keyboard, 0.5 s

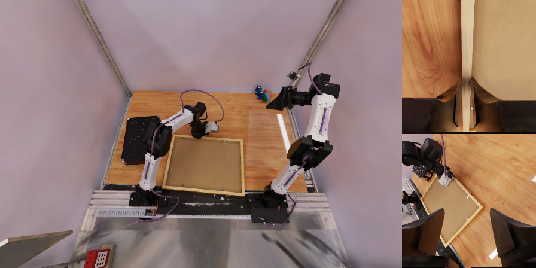R 328 647 545, -76 44 48, 65 51 57, 79. L -27 932 535, 36 93 -6, -9 -3 -100, 15. Camera 959, -2 86 51, 100 2 0

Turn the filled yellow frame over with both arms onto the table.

L> d2 r5 w35 i1 x15
